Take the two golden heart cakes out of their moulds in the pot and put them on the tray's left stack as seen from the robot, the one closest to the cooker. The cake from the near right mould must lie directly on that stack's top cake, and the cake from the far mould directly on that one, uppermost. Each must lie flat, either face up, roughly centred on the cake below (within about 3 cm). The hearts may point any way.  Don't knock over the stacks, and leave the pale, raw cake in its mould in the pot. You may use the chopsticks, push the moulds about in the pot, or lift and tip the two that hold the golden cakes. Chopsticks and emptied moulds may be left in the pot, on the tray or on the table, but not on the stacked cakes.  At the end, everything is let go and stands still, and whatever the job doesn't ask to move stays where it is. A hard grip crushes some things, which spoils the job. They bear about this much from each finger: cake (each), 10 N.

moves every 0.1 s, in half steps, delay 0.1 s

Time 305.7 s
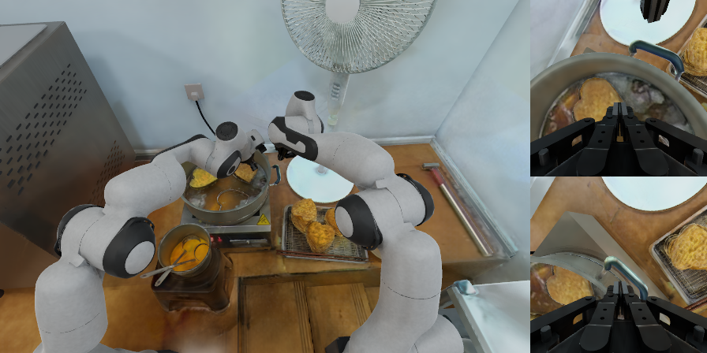C551 R506702446479597509570521432001e559622329 L474702439515590541549530418001e410622313

R430508534504536494499 L443506589519568517499
R427508533503536496499 L447506597521566516499
R428510530502536495499 L451506606520566515499
R429510528502536495499 L451506610520566515499
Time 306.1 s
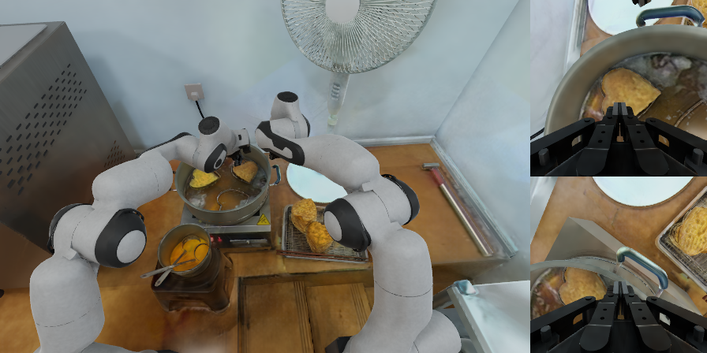C551 R496702447485598513557520420001e553625330 L462702448517589542516540410001e403624317

R433518526499534494499 L451514610520564515499
R433524523499534494499 L449522607518562514499
R440536522497530495499 L454538598515556513499
R447548523499526494499 L458548589514550511499
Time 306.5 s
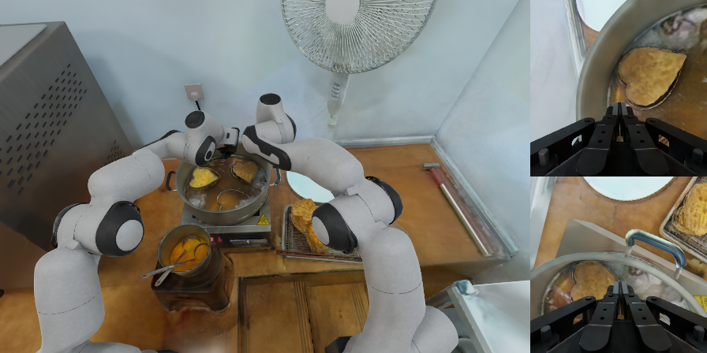C551 R487704448490598516543518412001e547630331 L452703459522587544483547414001e397631324

R459562522497520495499 L472562576512538506499
R470570521498516496499 L483570561510530502499
R481570520499510498499 L494572547506520499499
R487566519 L501568539505512497499
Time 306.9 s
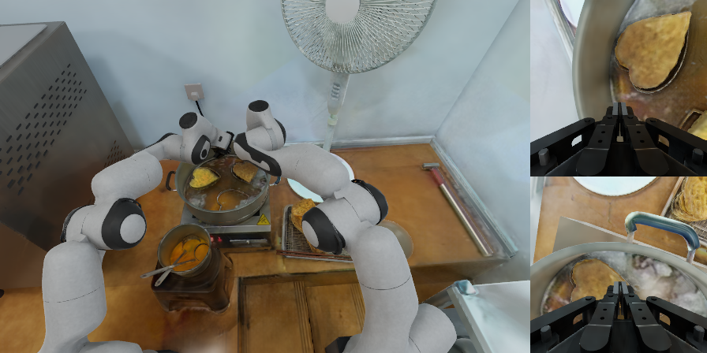C551 R481712448494599515534516407001e542636333 L446712466524587542464549420001e394639329

R490552520 L506552535507506497499
R489542523 L507540532508504494499
R490528520 L507524532508502494499
R489518519 L506516531508502494499
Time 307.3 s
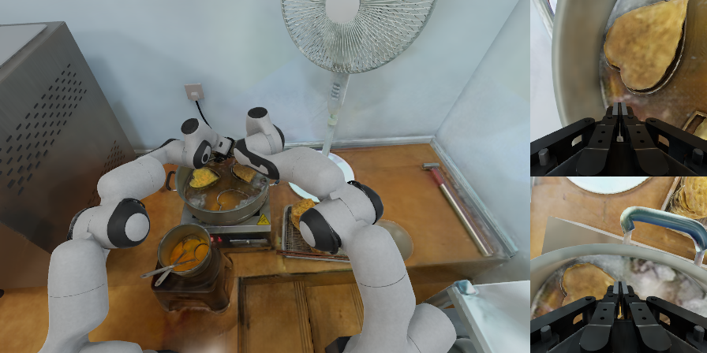C551 R481719448495599514532515406001e541639335 L446720467525588541461548421001e393644332

R489512519 L506508531509502496499
R488510517 L506506531509502496499
R488510517 L505506529506502495499
R490510516 L507506528506502495499
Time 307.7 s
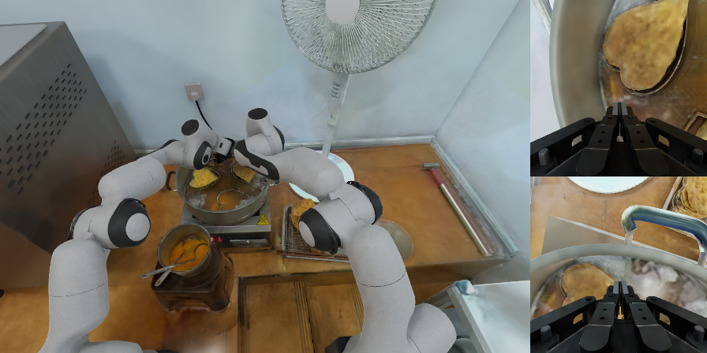C551 R481720449495599514532515407001e541640335 L446720467525587541461548422001e393645332

R493508512 L506506526506502495499
R495504509 L505504520505500496499
R498500505 L503502512
L503498505
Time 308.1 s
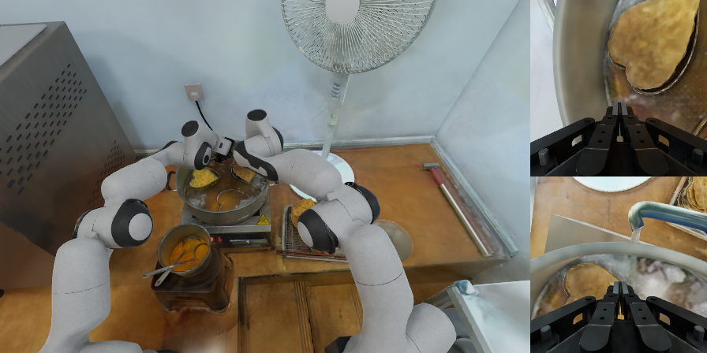C551 R480721451494599516532517407001e540642336 L447722470527586543462551423001e393647334

L503494501
L501494497
R503500496 L500496496
R503500496 L499498494
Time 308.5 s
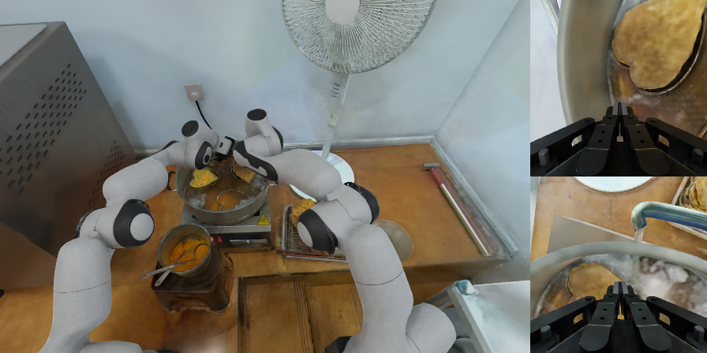C551 R480721451494598516532517407001e540642336 L447721471527585544462552423001e394649334

R503500496 L499500494
R502500495 L499500494
R502500495 L499500494
R502500495 L499500494
R502500495 L499500494
R502502495 L499502494
R502504495 L499504494
R500516496 L501516493
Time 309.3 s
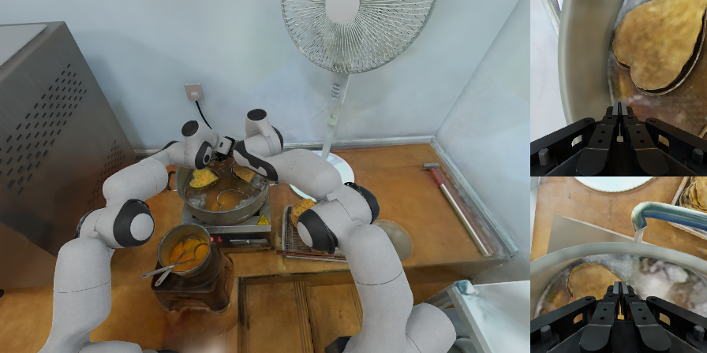C551 R480721451494598516532517407001e540642336 L447721471528585544462552423001e394649334

R500526496 L503528492
R499542498499504498499 L504544494499502503499
R496554500 L506556495
R494560505500504500499 L506562499503502501499
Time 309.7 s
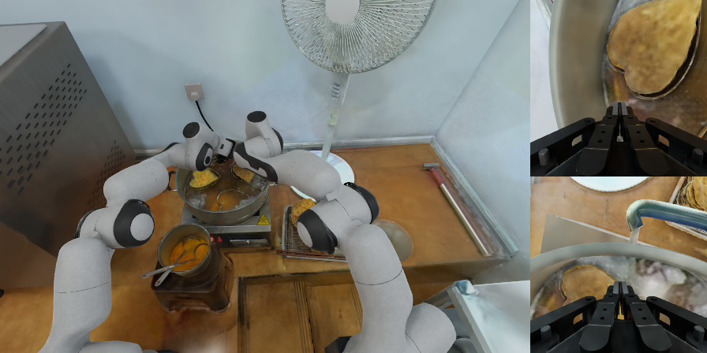C551 R480724450495599515531515406001e540643337 L448724469528586542462550423001e394649334

R492560506503504501499 L506564504
R494548510 L504554505
R494538510 L502544508
R495522509 L500528509
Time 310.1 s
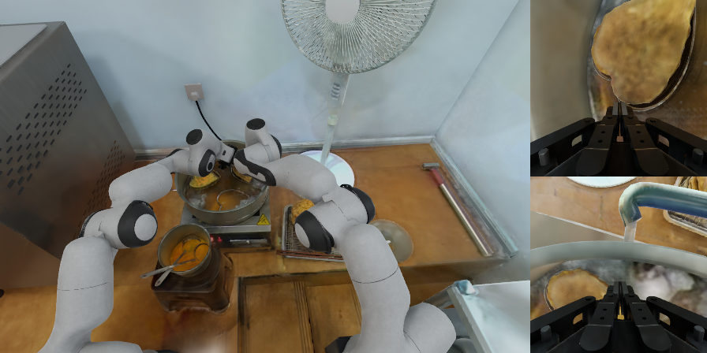C551 R480733450496599514530514406001e539646338 L449733468528586541461550423001e394652335

R495512509503502501499 L500516509
R497504508 L498508510
R497500508 L498504510
R495500509 L496504511
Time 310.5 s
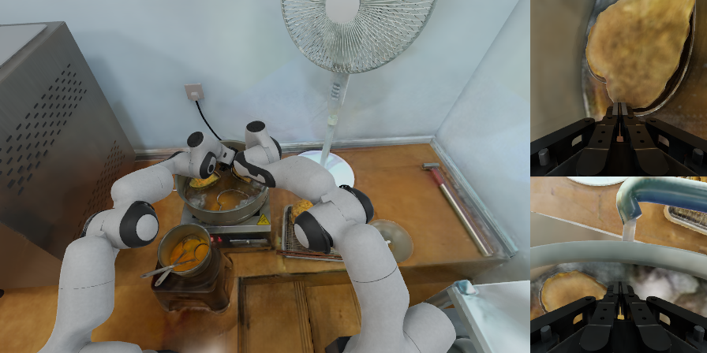C551 R479735450496599514529514405001e538648338 L450735468529586541461550423001e395653336

R495500509 L496504511
R495500509 L497506508
R497500508 L498506505
R496502506 L500504504
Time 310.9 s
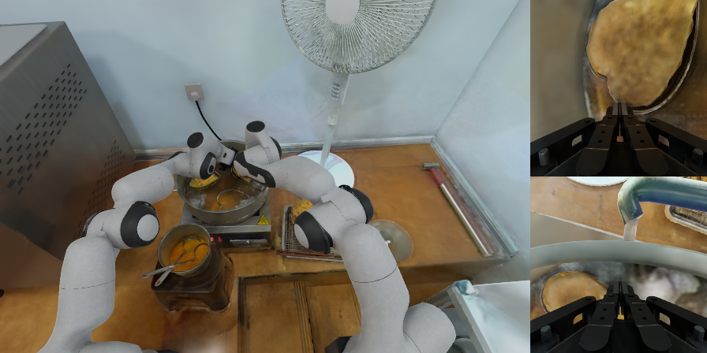C551 R479735450496599514529515405001e538648338 L449735469528586543461551423001e395653336

R498502505
hold
hold
hold
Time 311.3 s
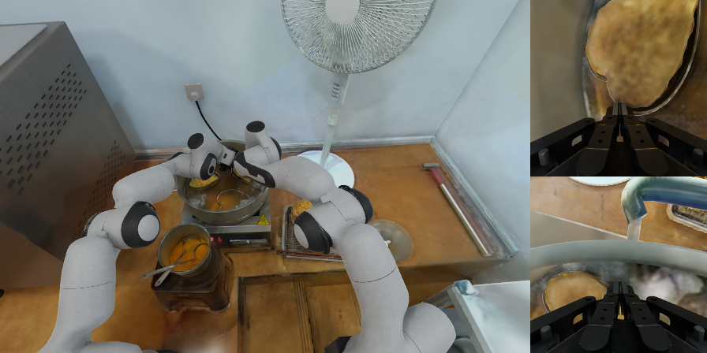C551 R479735451496599515529516406001e538648338 L449736469528586543461551424001e395654336

hold
hold
hold
hold
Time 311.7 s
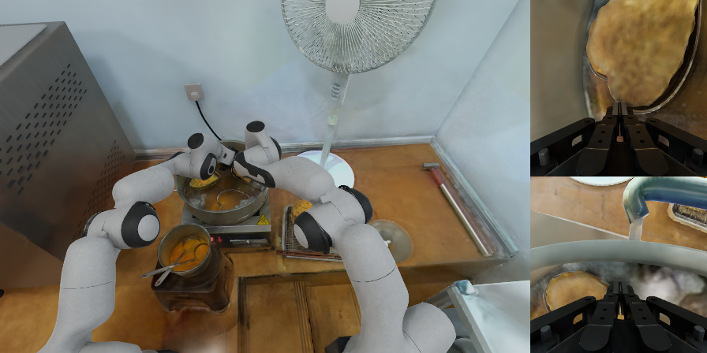C551 R479735451496599515529516406001e538649338 L449735469528586544461552424001e395654336

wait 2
R499504498 L502506499
R499508498 L503508496
R495512503 L508510494
R489514505 L514512491
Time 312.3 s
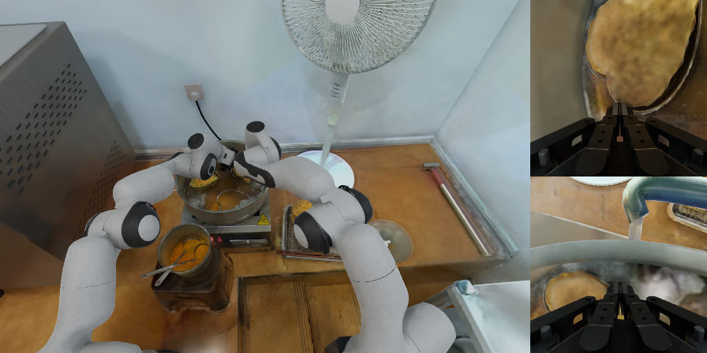C551 R479735451496599515529516406001e538649339 L449736469528586544460552424001e395654336

R488510508 L514512489
R487510506 L514512489
R491510504 L511512481
R490510503 L510510475
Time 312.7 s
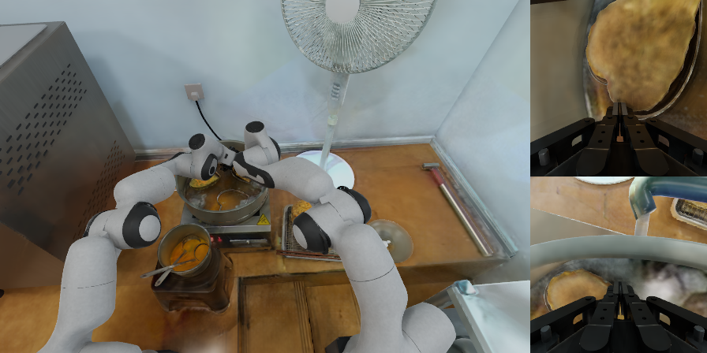C551 R478736452495599516529517406001e538650339 L450736469528585544460552424001e396654336

R489506501 L510506466
R488502499 L513502458
R490480494 L512484452
R491458491 L512464446494502501499
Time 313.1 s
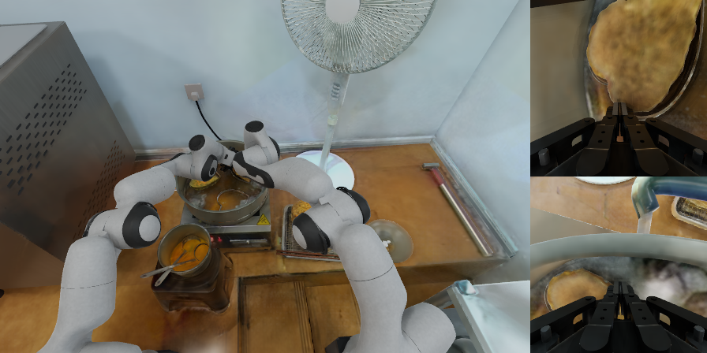C551 R478735452496599516529516406001e537651339 L450736469528585546461553425001e396654336

R491422486 L512430443493502499499
R491388482 L512400443493502499499
R499362474500498504499 L520378439493500499499
R507350468 L527370436490498498499
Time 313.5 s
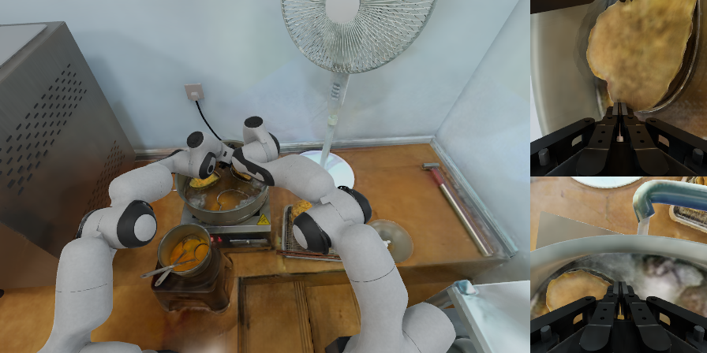C551 R478728452496599516529516406001e538648338 L450727469527584547460554426001e395648334

R525360455501492506499 L540378427488494497499
R541376442500486509499 L553392421487490495499
R565404431502480513499 L575422411487486495499
R580428422502474517499 L587444405487482495499
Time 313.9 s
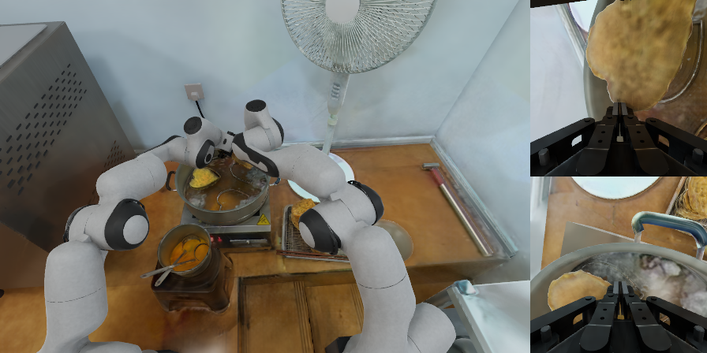C551 R482708451495598519530519407001e542636333 L453708466525583549464555425001e396638328

R589456417504470522499 L596470396488476497499
R592474414505466524499 L600488390488474499499
R593486413506464526499 L605496385489472501499
R593490413506464526499 L606500384491470500499
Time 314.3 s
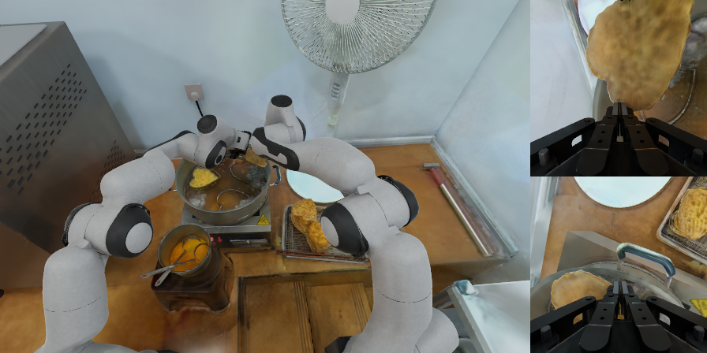C551 R497701446486597519540523411001e553621325 L467702458522584550474554420001e403631323

R592490414506464526499 L605498387493468499499
R590490415507464523499 L606498389493468499499
R588490411506464522499 L606496393493468499499
R585490410506464517499 L609496399495468498499
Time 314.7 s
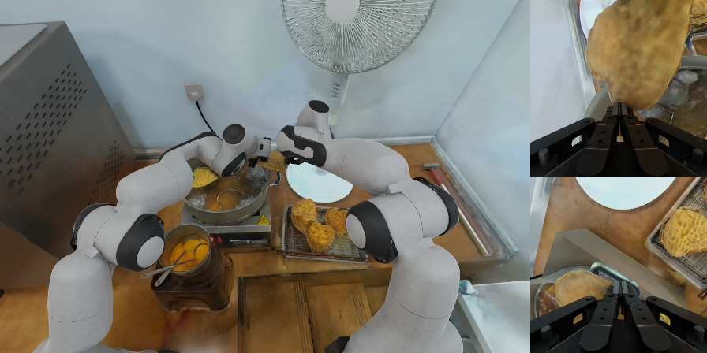C551 R516702439473595517551529419001e563612317 L484702446515585551486553416001e414628317

R583488409505464515499 L613496408496468500499
R580488408503464512499 L618494417496466500499
R575494411503464510499 L617500430497468499499
R571502413500464509499 L619506443499470498499
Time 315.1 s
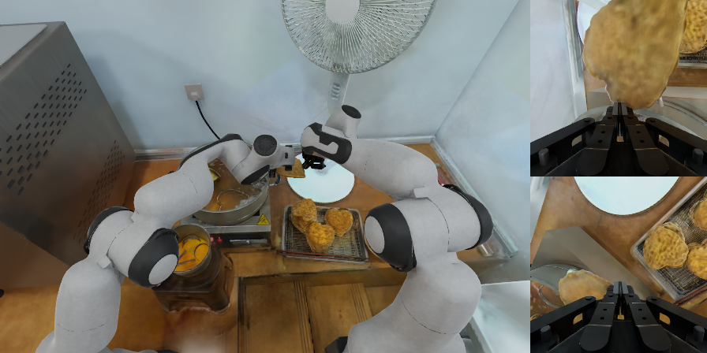C551 R534702431466593515561533428001e570607310 L502702433506586551499552414001e424627312

R557526426499468507499 L605530456499474498499
R545546436497472508499 L592548465499476498499
R520576453496476506499 L569574478501482497499
R501598464495480507499 L553590486501486497499
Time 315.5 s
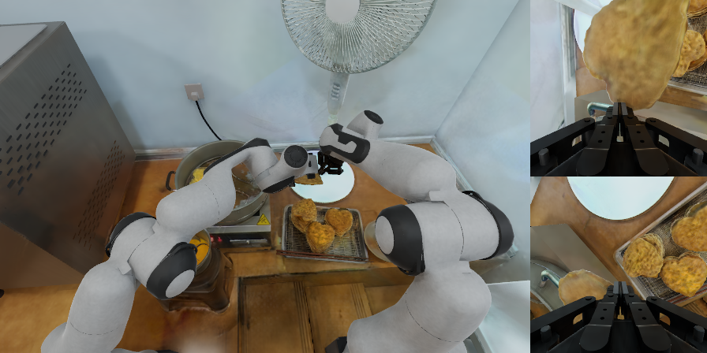C551 R549706426465593512569534436001e574606308 L517706424499586551509551415001e433633309

R479618479497484508499 L535606494500490496499
R466632490499490507499 L526614499500494496499
R463636491500492509499 L524618504502496495499
R461634488499494507499 L521620507502498495499
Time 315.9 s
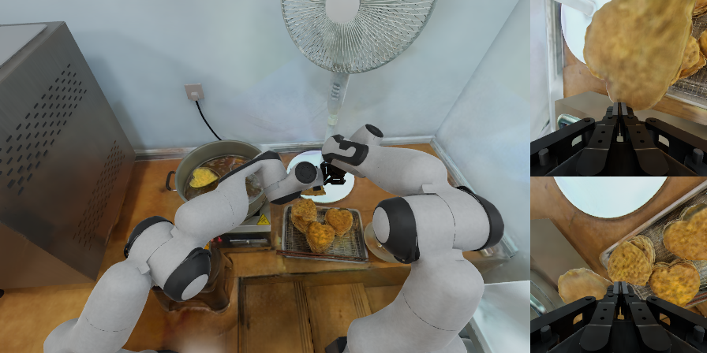C551 R552720424464593508572533439001e575608313 L520720422496586551512551415001e439639311

R461628488501494506499 L521620507504500494499
R461624488501494506499 L524620508503500492499
R459616489502494508499 L522612509503500492499
R460608490502494508499 L522604509503500492499
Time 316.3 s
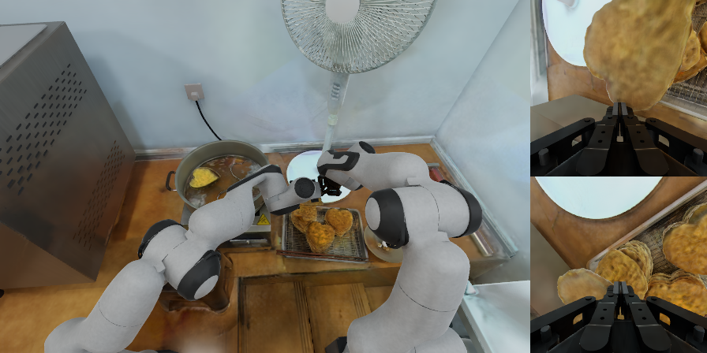C551 R552742424464593508572532439001e575616324 L520743422495586550512550415001e442650314

R461590492502494508499 L522584509503500492499
R461576497502496508499 L521568507505500493499
R461552497500496509499 L519544507505500493499
R462534494500496509499 L518528505505500493499
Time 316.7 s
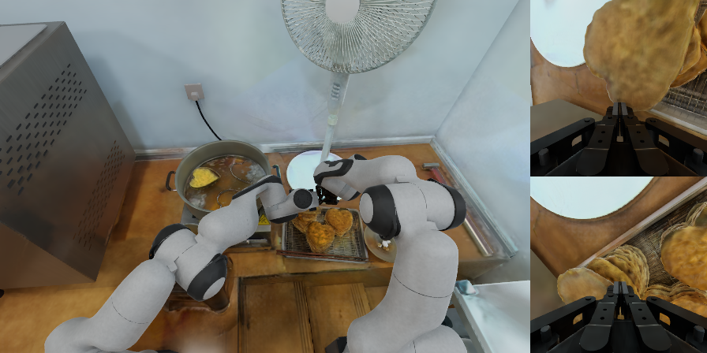C551 R552757424465593507573532439001e575623331 L520758421495586550512550414001e444659315

R463516493501496511499 L517510503503500492499
R464504491503496510499 L514498502503500492499
R464496491503496510499 L512494501503500492499
R466496490502494508499 L509496500503500492499
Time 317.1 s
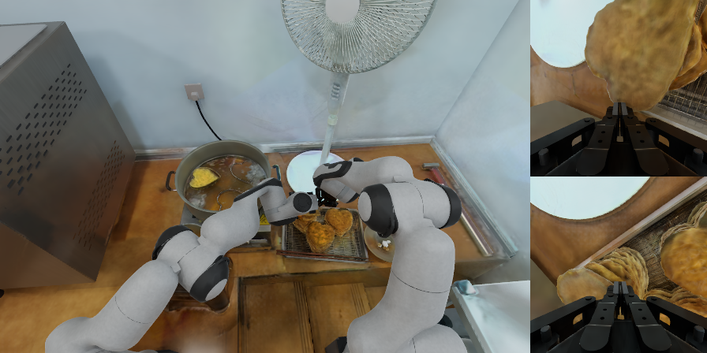C551 R552761424465593507572532439001e576625333 L520761421495586551512551415001e445661316

R475496490502494508499 L495496498503500492499
R487496491502494508499 L480496496501498493499
R494492492502496508499 L468492493501498493499
R503488492500496509499 L455486489
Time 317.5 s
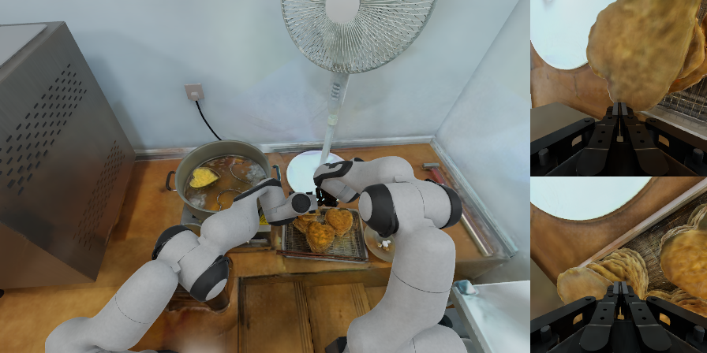C551 R553761424464593508573533439001e576625333 L520761422497585552512552415001e445661316

R500476491499496507499 L453472485
R497464490499496507499 L456458481
R491462486499494507499 L463456482
R490462483499494507499 L467460483
